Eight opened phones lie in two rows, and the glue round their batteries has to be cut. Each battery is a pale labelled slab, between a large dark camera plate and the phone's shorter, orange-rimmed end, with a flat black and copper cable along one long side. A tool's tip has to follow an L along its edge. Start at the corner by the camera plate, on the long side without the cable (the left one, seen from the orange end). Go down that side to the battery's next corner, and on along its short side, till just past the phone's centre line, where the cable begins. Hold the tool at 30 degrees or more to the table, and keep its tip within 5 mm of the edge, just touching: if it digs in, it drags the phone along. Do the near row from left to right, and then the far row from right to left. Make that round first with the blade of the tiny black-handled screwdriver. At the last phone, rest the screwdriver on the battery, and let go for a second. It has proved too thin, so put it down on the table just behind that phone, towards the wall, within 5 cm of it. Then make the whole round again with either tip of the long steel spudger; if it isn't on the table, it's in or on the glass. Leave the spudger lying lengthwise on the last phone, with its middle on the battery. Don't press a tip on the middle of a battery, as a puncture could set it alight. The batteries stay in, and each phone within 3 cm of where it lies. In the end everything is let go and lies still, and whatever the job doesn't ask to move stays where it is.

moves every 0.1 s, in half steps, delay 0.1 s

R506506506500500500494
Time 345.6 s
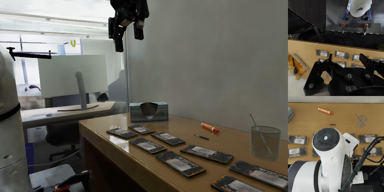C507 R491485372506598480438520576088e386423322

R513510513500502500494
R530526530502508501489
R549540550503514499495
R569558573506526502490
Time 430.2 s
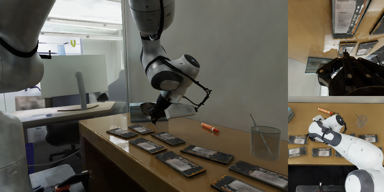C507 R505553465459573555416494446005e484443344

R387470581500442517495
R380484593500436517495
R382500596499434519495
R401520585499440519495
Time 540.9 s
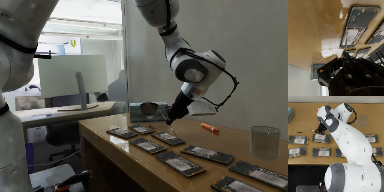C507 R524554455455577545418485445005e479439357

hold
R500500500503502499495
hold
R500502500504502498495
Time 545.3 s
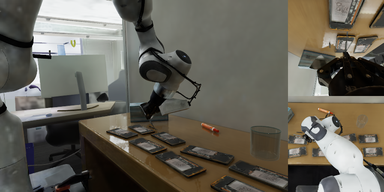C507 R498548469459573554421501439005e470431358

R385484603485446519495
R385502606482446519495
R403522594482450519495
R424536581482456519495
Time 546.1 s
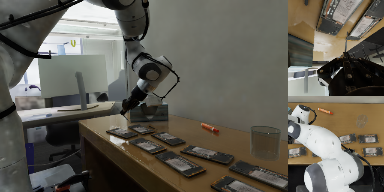C507 R470550489434572524453486413005e475443376

R517514504492496504495
R515510503492496504495
R511508502492496502495
R511510502492496502495
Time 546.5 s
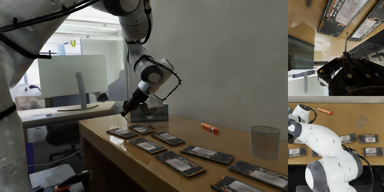C507 R471551489434571522454485413005e477445378

R509510504493498503495
R508506506
R507502507
R505500503
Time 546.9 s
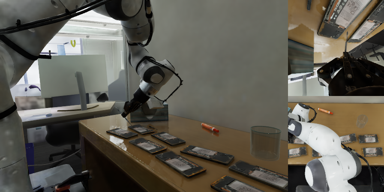C507 R472552490432571520455482413005e477447379

hold
hold
hold
hold
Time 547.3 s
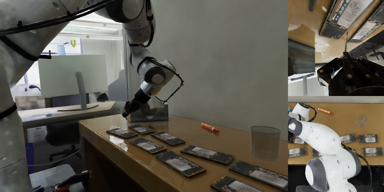C507 R472552490432571520455482413005e478447379

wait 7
R499498497501502498495
R499500497
hold
R498502499504502498495
R500502500504504498495
R502504501506504499495
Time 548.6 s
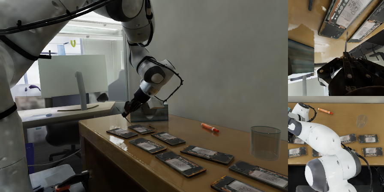C507 R472552490433571520455482413005e477447379

R501502503506504499495
R499500504507504500495
R498498503507502500495
R498498503506502502495
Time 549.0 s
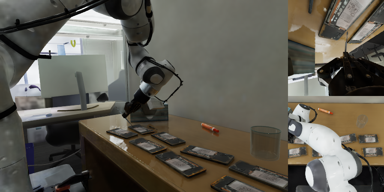C507 R472553490434571523452484413005e477446378

R499500502
hold
R499502502503502499495
hold
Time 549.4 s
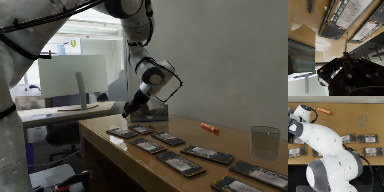C507 R472553490434571525452486414005e477446377

hold
hold
hold
hold
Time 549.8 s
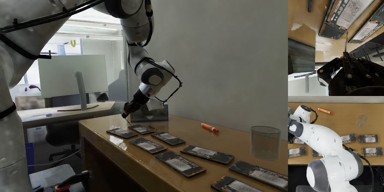C507 R472553490434571526451486414005e477446377

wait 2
R500502500503500499495
hold
R500502500503502499495
hold
R500502500
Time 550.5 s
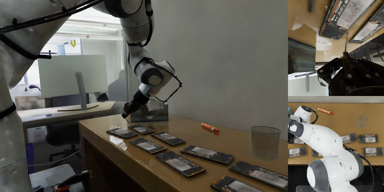C507 R472553490434571527451487414005e477445376

R500502500503502499495
R501500498
R503500495
R506502492
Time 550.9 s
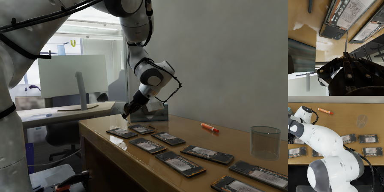C507 R472553490435570528450488414005e478445376

R507502490
R510502485
R511502483501500498495
R514500476
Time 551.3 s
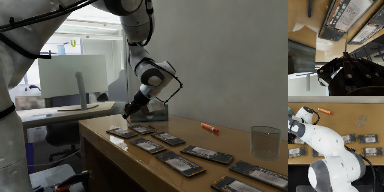C507 R473554488435570528450488414005e478444374

R516500472501502498495
R517500468
R518498466501502498495
R518498466
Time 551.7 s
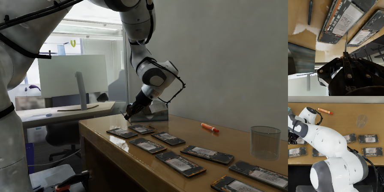C507 R476554483436571529449489415005e478443372

R517498468504502498495
R516498470
R516498470
R513498473502502497495
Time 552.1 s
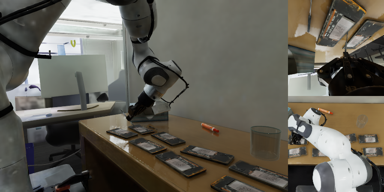C507 R479554478436571531448491415005e477441368

R511498476
R508496481
R506496487
R504496493
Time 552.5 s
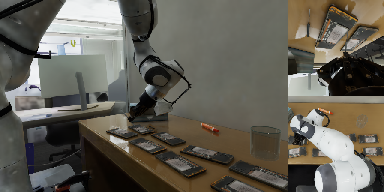C507 R481554474437571532448491415005e477439366

R502496497
R504496501
R505496503501500498495
R510496509505502496495
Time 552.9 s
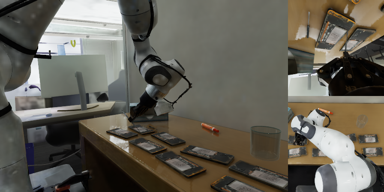C507 R482554473438572532447492415005e477439366

R514496515506504494495
R519498518507504493495
R524498518507506490495
R525498520507506490495
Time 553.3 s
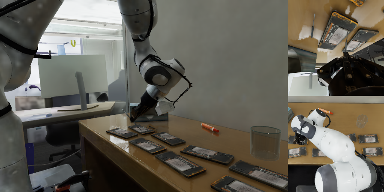C507 R485554475442573536445497417005e477439365

R525498520507506490495
R522498517507504490495
R519498518508504491495
R511486512506502494495
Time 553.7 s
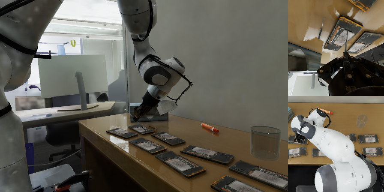C507 R488555477446575539443502418005e476438365

R506472509
R504470505497506493495
R502472504491510489495
R507482500477522477495
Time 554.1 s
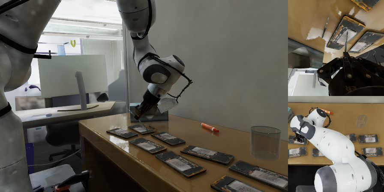C507 R489552478449576541441504419005e474436366

R511488498466532468495
R519506493454540457495
R524520490446544451495
R524530490442544454495
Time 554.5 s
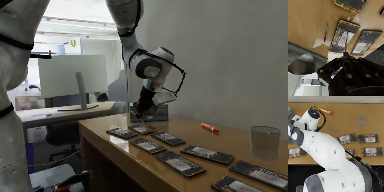C507 R492553477470590532429501430005e465431370

R523538494444544458495
R520538499455538467495
R521540505464532475495
R522532507477522484495
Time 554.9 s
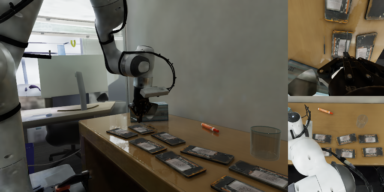C507 R492558475492599513417500444005e455428378

R522528507484514492495
R519528508488508497495
R518528510491504499495
R514528512491502499495
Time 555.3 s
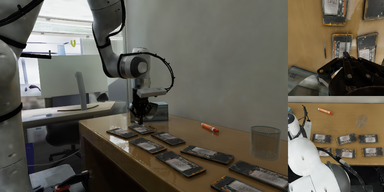C507 R494560475495599509414501449005e454429380

R510528514491502499495
R509526516492502497495
R509524516494502498495
R509522516494502498495
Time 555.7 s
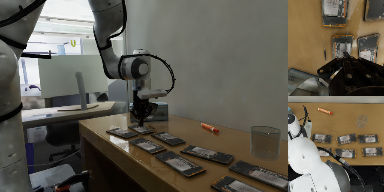C507 R494562474495600508414500449005e455430381

R510522517494502498495
R510522517494502498495
R510522517494502498495
R510522517495502497495
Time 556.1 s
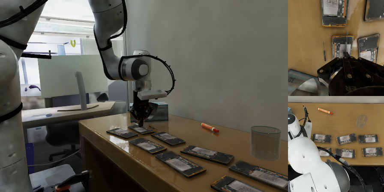C507 R494562474495600508414500449005e455430381

R510520517
R509520518
R509520518
R509520518
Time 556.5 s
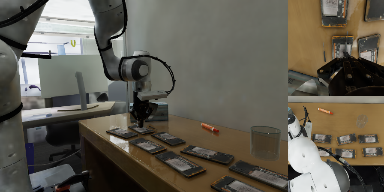C507 R494563474495600508414499449005e456431382

R509520518
R511518519
R508516517
R505512513
R504506505
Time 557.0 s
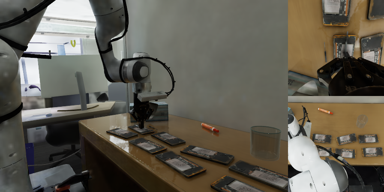C507 R495565476496600507414500450005e457433384

hold
R501496496
R499496494
R497496493
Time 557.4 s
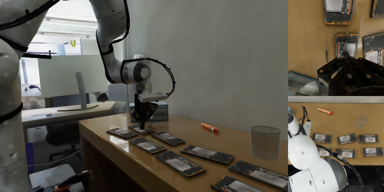C507 R495566477497600507413500450005e457433384

R496496495
R497496493
R496496495
R498496496
R498496496
R498496496
R499496497
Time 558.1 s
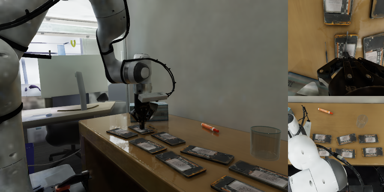C507 R495566476496600506413500450005e457433384

R498496499
hold
hold
R498500499500500500514
R497500498500500500514
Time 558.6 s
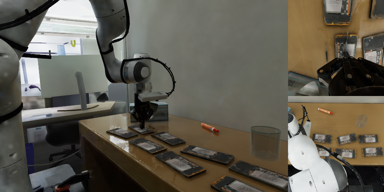C507 R495565476496600506414500450009e457433384

R497500498500500500514
R497500498500500500505
hold
hold
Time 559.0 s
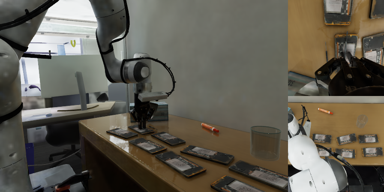C507 R495565476496600506414500450019e457433384

hold
hold
hold
hold
hold
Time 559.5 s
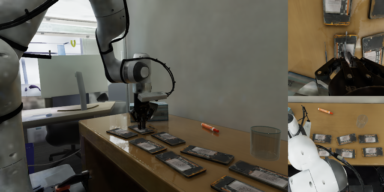C507 R495565476496600506414500450019e456433384

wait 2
R502494501
R502486501
R502472501
R500460500
R498458499499500502509
R498460499501500503509
